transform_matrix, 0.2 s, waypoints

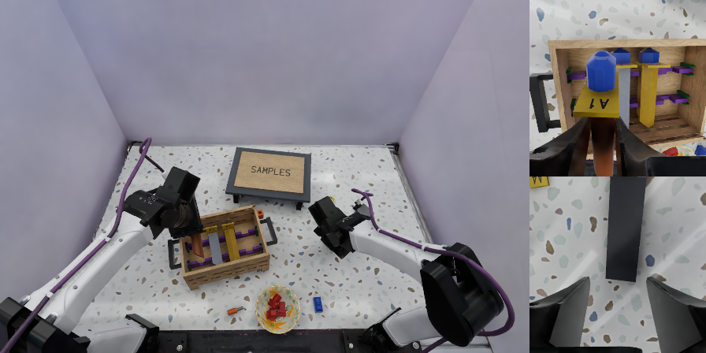R 286 -214 60, 50 -34 -80, -72 -67 -16, 59. L 258 193 180, 48 -3 -88, 21 -97 15, 22. Camera -110 21 871, 62 -2 -78, -2 -100 2
right matrix: 0.484 -0.722 0.495 0.286 -0.656 -0.674 -0.341 -0.214 0.580 -0.160 -0.799 0.060; gripper: 0.059
left matrix: 0.851 0.210 0.481 0.258 0.256 -0.966 -0.030 0.193 0.459 0.149 -0.876 0.180; gripper: 0.022

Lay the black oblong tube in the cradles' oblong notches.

right matrix: 0.484 -0.722 0.494 0.286 -0.655 -0.674 -0.342 -0.212 0.580 -0.158 -0.799 0.061
left matrix: 0.872 0.214 0.440 0.251 0.245 -0.969 -0.015 0.197 0.424 0.121 -0.898 0.171; gripper: 0.000
